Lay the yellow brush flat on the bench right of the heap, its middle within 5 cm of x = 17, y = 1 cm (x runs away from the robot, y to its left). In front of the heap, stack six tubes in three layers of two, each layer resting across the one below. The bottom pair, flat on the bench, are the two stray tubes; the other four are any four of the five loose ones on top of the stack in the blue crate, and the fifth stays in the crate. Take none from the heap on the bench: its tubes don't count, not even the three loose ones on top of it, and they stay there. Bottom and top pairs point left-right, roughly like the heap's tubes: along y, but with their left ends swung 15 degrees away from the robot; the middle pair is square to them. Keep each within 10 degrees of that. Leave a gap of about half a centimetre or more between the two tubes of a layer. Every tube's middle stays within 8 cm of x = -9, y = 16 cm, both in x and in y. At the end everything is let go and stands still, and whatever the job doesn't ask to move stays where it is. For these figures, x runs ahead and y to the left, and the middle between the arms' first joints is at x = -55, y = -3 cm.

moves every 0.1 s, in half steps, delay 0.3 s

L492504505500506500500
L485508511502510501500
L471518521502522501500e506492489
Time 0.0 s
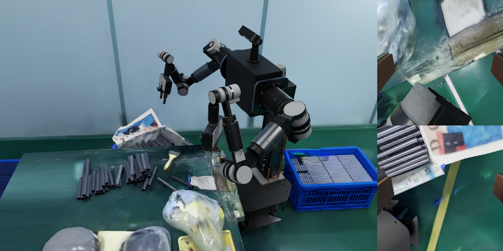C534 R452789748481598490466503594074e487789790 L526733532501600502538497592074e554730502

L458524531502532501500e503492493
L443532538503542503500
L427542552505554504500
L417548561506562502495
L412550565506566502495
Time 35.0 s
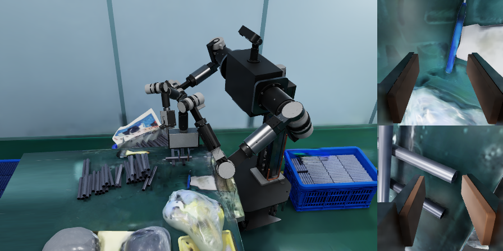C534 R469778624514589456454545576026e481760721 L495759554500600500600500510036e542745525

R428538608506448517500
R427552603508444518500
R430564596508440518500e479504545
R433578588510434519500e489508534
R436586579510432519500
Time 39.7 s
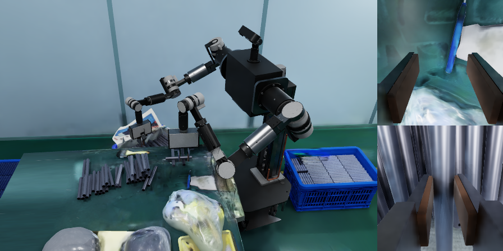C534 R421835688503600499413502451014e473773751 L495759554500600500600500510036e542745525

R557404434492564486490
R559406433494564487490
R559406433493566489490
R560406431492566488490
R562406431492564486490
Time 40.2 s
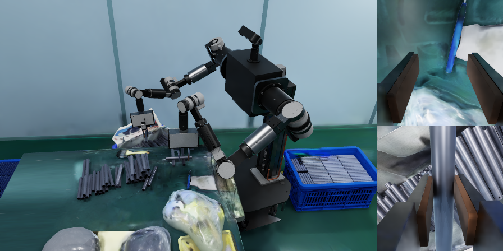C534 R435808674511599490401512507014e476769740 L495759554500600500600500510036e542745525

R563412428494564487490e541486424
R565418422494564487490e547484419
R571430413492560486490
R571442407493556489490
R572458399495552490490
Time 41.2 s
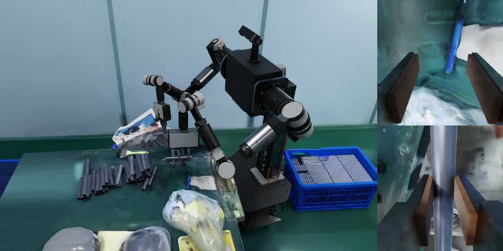C534 R469776630508594467463534587014e497761707 L495759554500600500600500510036e542745525

R549512420500526496490
R532532437501514498490
R519536460
R508536478
R504526489
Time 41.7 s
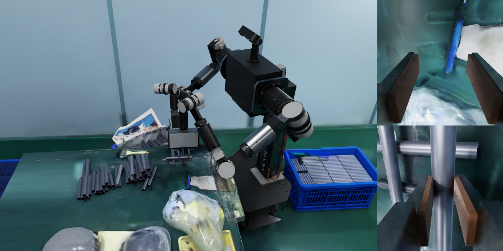C534 R484779605504593463491538592014e498756702 L495759554500600500600500510036e542745525

R501516498
R500508500
hold
hold
hold
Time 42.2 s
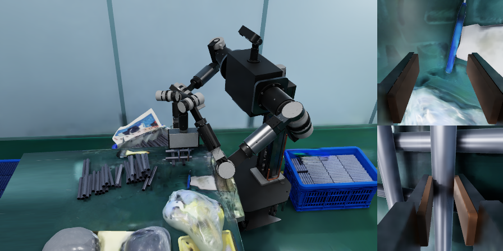C534 R485784603503593463491537592014e497756702 L495759554500600500600500510036e542745525

R500500500500500500514
R500500500500500500512
R500500500500500500505
hold
hold
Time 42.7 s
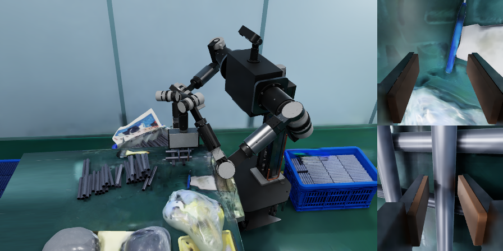C534 R485784603503593463491537592026e497756702 L495759554500600500600500510036e542745525

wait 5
R500490504
R498478510
R492460527499496502500
R486446542499492504500
R465468570495476509500
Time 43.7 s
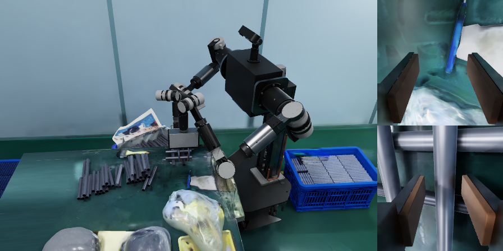C534 R485781605504593463490537592026e495757705 L495759554500600500600500510036e542745525

R450494594493462512500
R441512606493458514500
R440518610493456514500
R437526611493452514500
R439530607492450516500
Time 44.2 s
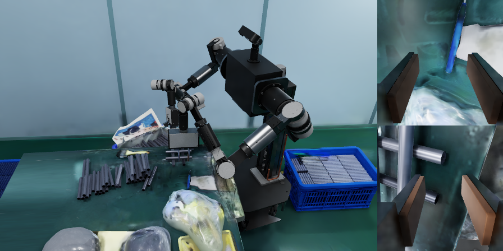C534 R474776627506591460459539582026e485763719 L495759554500600500600500510036e542745525

R438544603491448518500e480546593
R439554601491446518500e489546592
R443566594489444517500
R444574588489442517500
R446584582491440518500
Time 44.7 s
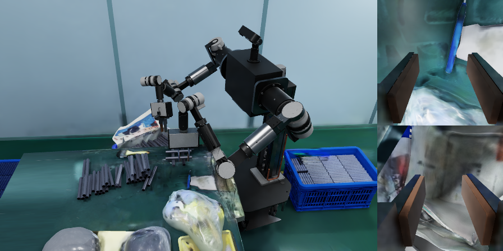C534 R460786652512589457422535551026e477773742 L495759554500600500600500510036e542745525

R447590578490440520500
R448592577490440520500e502518563
R449594575492440521500e503512550
R453592570491440518500
R453590570491442518500
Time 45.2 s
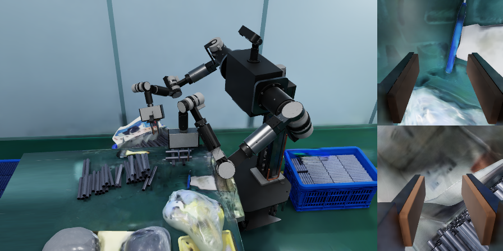C534 R445808674521588458402520494026e475779764 L495759554500600500600500510036e542745525

R459584559493452514500
R466578551496462511500
R475566538497476509500
R483556528498484506500
R491540518499490502500
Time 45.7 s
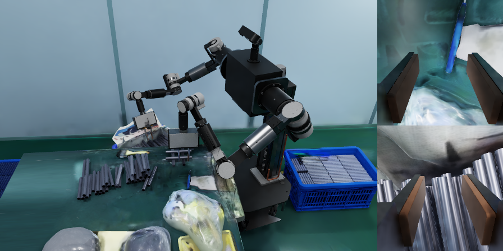C534 R433833691527589463417502444026e474780773 L495759554500600500600500510036e542745525

R495524509e509508493
R499510504e509508493
hold
hold
hold
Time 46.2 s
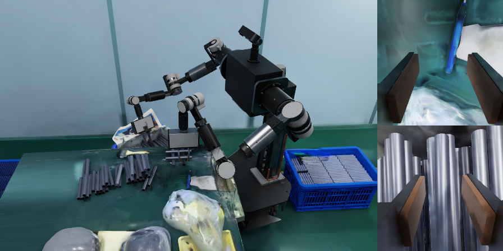C534 R431841694528589464420500440026e475780774 L495759554500600500600500510036e542745525

R495504507
R489506511
R489514511
R493522508
R496524505
R499524502
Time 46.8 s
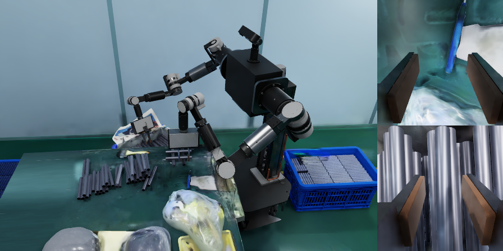C534 R429843696527589464420500440026e475781774 L495759554500600500600500510036e542745525

R502520501
R502516501
R500508500
hold
hold
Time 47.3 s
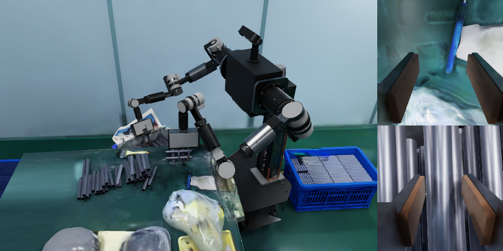C534 R429848697527589464420500440026e476781774 L495759554500600500600500510036e542745525

hold
R500500500499498502493
R500500500499498502493
R500500500500500500487
R500500500500500500488
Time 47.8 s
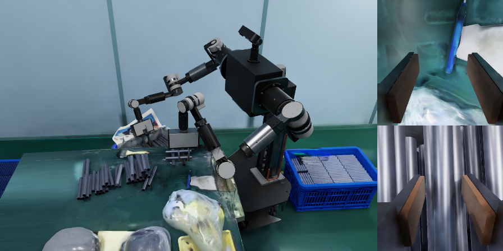C534 R429848697527589464421500439022e476781774 L495759554500600500600500510036e542745525

R500500500500500500491
R500500500500500500495
R500500500500500500495
R500500500500500500495
hold
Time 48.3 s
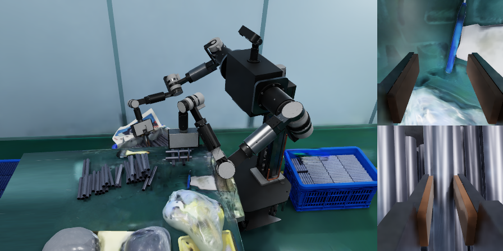C534 R429848697527589464421500439014e476781774 L495759554500600500600500510036e542745525

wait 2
R500488500
R500476500500502500490
R499448497500504500490
R501426496500506500490
R514406480499510502490
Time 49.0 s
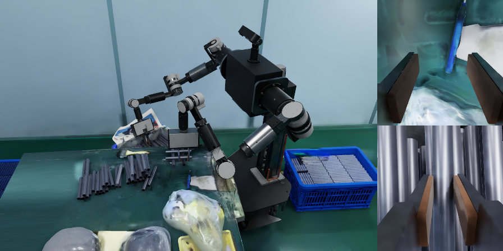C534 R429844697527589464420500440014e475781775 L495759554500600500600500510036e542745525

R526392465499512502490
R539396448498514499490
R548404435498516499490e507504458
R551406432499516502490e508504445
R554406430499516502490
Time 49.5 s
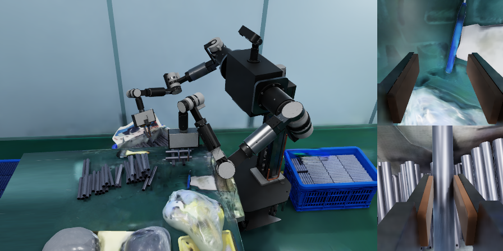C534 R436818688523589461414500450014e474779772 L495759554500600500600500510036e542745525

R554406430500514500490
R552404430498514499490
R553406428497514501490
R555410427499514502490
R557420417499514502490e516474399
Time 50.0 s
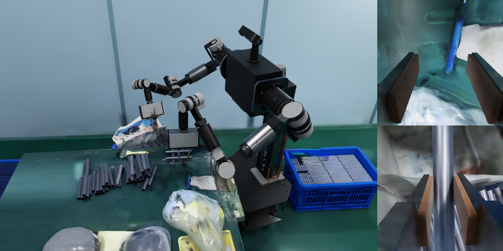C534 R449795671518589458407501462014e475777758 L495759554500600500600500510036e542745525

R560428409499514502490e527474393
R565444400498512499490
R563456393498512499490
R564472392500510500490
R565484390500508500490
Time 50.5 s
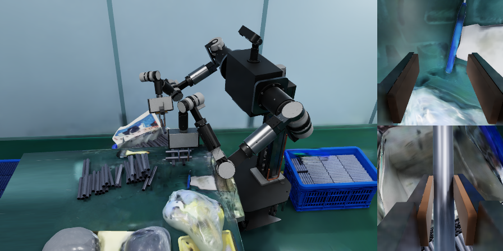C534 R466775646510589456403500477014e480769732 L495759554500600500600500510036e542745525

R564488387500510500490e551472414
R564488387500510500490e555466416
R564490392500508500490
R561492395500506500490
R547512413500504500490
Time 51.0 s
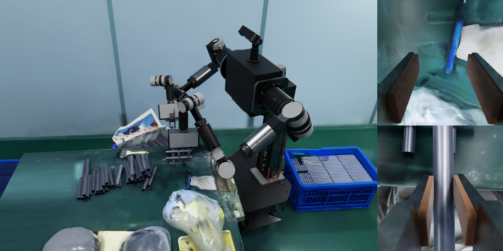C534 R482771616506589455401500487014e490761712 L495759554500600500600500510036e542745525

R536532432
R522538457
R508534478
R503524491
R501516498
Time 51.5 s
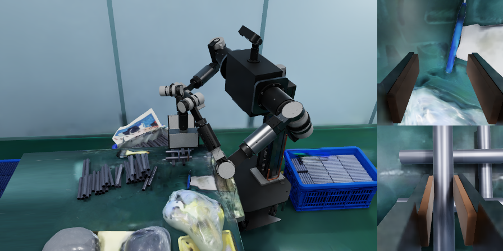C534 R492776598505589454401500490014e497755702 L495759554500600500600500510036e542745525

R500510500
hold
hold
hold
hold
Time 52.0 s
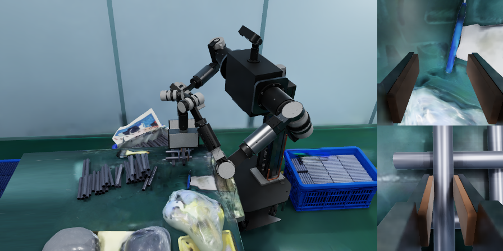C534 R492779596505589454401500490014e497756702 L495759554500600500600500510036e542745525

R500500500500502500514
R500500500500502500513
R500500500500500500505
hold
hold
hold
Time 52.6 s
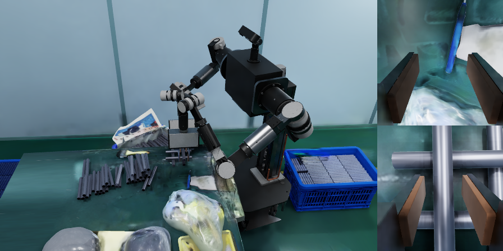C534 R492779596504589454400500490026e496756702 L495759554500600500600500510036e542745525

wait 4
R500488506
R500476513
R492460533
R484448554500498500500
R466470585500492500500
R450498611500488500500
R444512620500488500500
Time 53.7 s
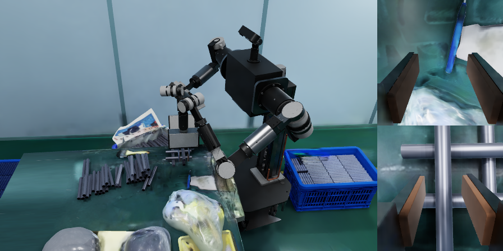C534 R490771606505589455401500488026e492758708 L495759554500600500600500510036e542745525

R444516620498488499500e471554579
R443522619498486499500e479554580
R443528618500486500500
R444540616500486500500
R445552612500486500500
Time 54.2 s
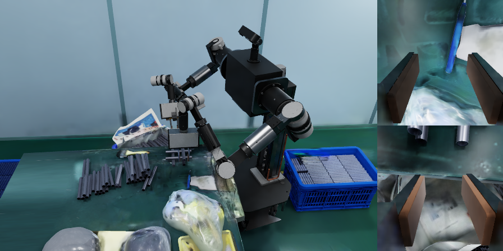C534 R477774635511589455403500476026e483767725 L495759554500600500600500510036e542745525

R446568604500484500500
R447578596500482500500e506546588
R450590588500482500500e514544582
R455598581499484497500
R455602579501484498500
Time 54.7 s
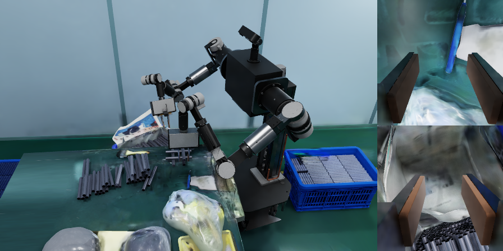C534 R461791666518589458409499460026e480779752 L495759554500600500600500510036e542745525

R456604578500482500500
R456602578501482498500
R456602578501482498500
R460600568500484500500
R465598564500486500500
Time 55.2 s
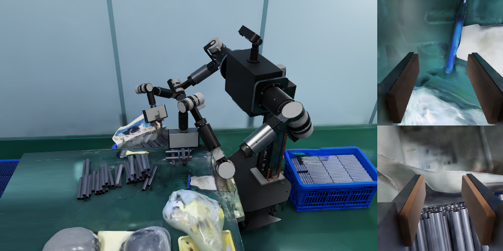C534 R450816684525588460416500446026e482786769 L495759554500600500600500510036e542745525

R475582548501490498500
R484568537501494498500
R490544522
R495528513
R499512504
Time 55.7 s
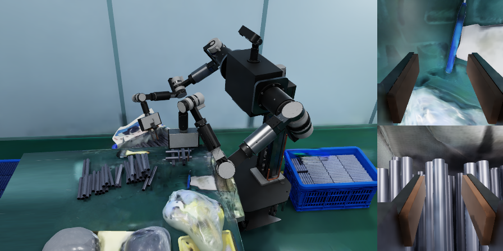C534 R442840699530588463423500436026e483788778 L495759554500600500600500510036e542745525

hold
hold
hold
R495504507
R491508514
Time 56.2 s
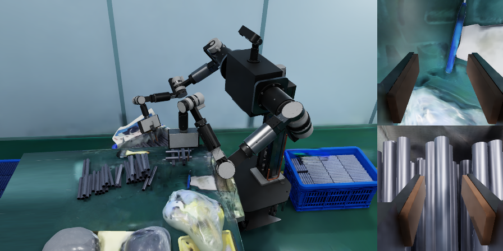C534 R441842700530588463423500436026e484788780 L495759554500600500600500510036e542745525

R491514512
R493522508500502500500
R496524505
R499522502
R500518500
R500516500
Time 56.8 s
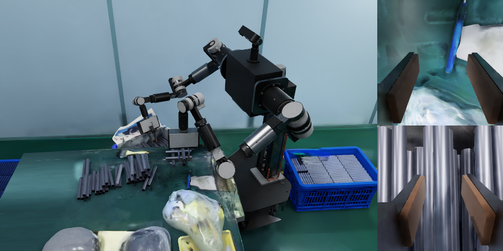C534 R439847703530588463422500437026e484789780 L495759554500600500600500510036e542745525

R502510501
hold
hold
hold
hold
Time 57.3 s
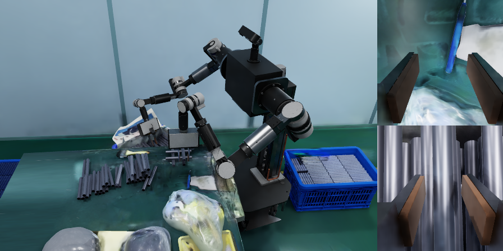C534 R440850703530588463422500437026e485789780 L495759554500600500600500510036e542745525

R500500500500500500493
R500500500500500500493
R500500500500500500487
R500500500500500500488
R500500500500500500491
R500500500500500500495
R500500500500500500495
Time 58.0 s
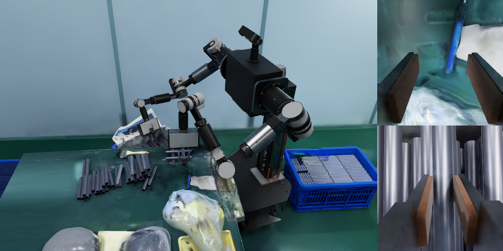C534 R440850703530588463422500437014e485789780 L495759554500600500600500510036e542745525

R500500500500500500495
hold
hold
hold
R500486500
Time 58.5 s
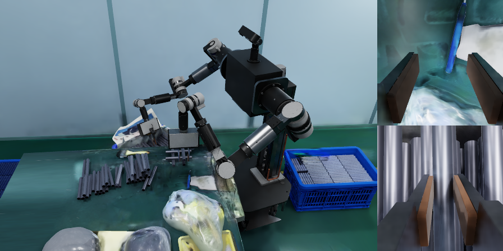C534 R440850703530588463422500437014e484789780 L495759554500600500600500510036e542745525

R500474500
R500444496500506500490
R500416494500510500490
R509398471499512502490
R518386451499514502490
R528388431499516502490
R532396420500518500490
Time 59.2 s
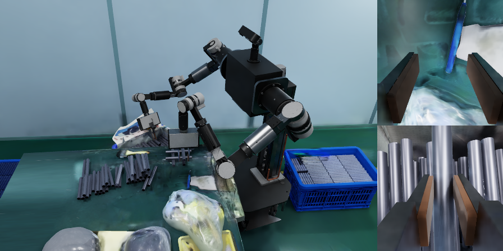C534 R441833700528588462419500442014e483787779 L495759554500600500600500510036e542745525

R535398417500516500490
R536396415499516502490
R536396415499516502490
R535398417497516501490
R537402411497518501490
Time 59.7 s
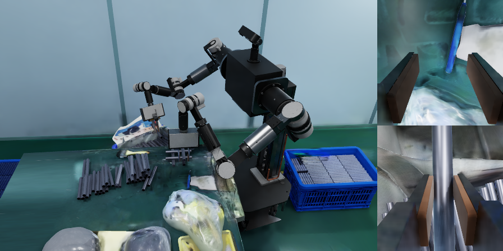C534 R451801678520589458409500457014e479782762 L495759554500600500600500510036e542745525

R539406408500518500490e501460396
R538418397500516500490e512456389
R541430385497514501490
R543450379500514500490
R542466375500512500490
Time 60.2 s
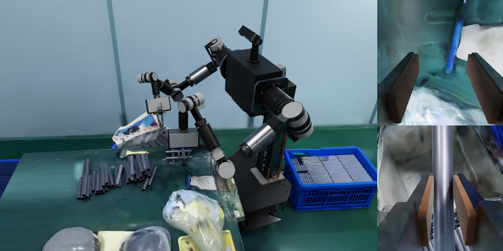C534 R461778652512588455404500473014e479772738 L495759554500600500600500510036e542745525

R541478372500510500490
R542486370500512500490
R541488372500512500490e545452414
R541488374500510500490
R537506396500506500490
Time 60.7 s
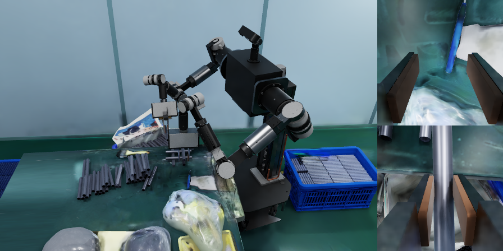C534 R470771622507588453401500484013e486761716 L495759554500600500600500510036e542745525

R531526418500504500490
R520536446
R514536469
R507528488
R501518498
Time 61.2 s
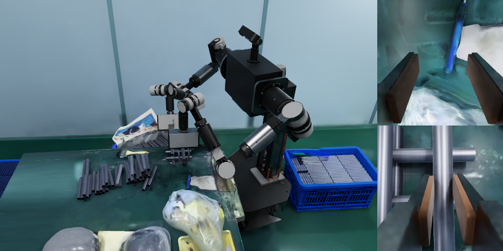C534 R478776596504588453400500490013e495752702 L495759554500600500600500510036e542745525

R500510500
hold
hold
hold
hold
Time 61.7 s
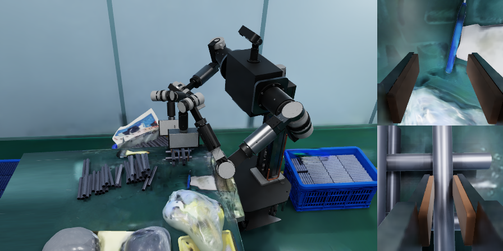C534 R479779595504588453400500490013e496753701 L495759554500600500600500510036e542745525

R500500500500500500514
R500500500500500500514
R500500500500500500506
hold
hold
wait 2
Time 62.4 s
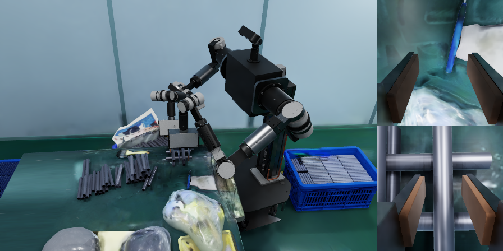C534 R479779595504588453400500490026e495753702 L495759554500600500600500510036e542745525

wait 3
R500490504
R498480510
R496458522
R496440533
R492430544492502499519
R489424552485502499519
R490438545487500500517
R490450537492500499511
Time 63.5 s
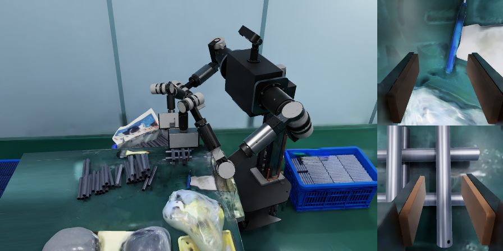C534 R478765604505586450400500490042e492752704 L495759554500600500600500510036e542745525

R493468523494500500507
R495480513
R497492507
hold
hold
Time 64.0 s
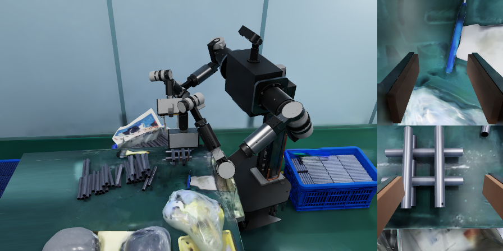C534 R476755611505583445401499490059e488754708 L495759554500600500600500510036e542745525

hold
hold
hold
hold
hold
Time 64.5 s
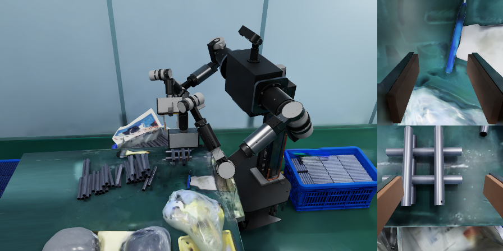C534 R476755611505583444401499490059e488754708 L495759554500600500600500510036e542745525

hold
hold
hold
hold
hold
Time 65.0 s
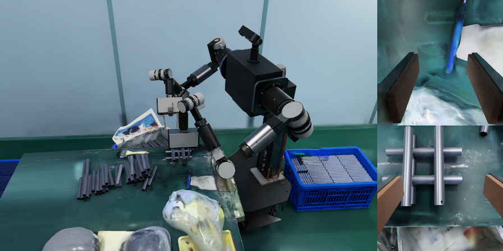C534 R476755611505583444400499490059e488754708 L495759554500600500600500510036e542745525

hold
hold
hold
hold
hold
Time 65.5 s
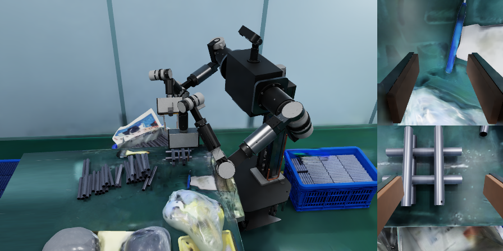C534 R476755611505583444400499490059e488754708 L495759554500600500600500510036e542745525

done
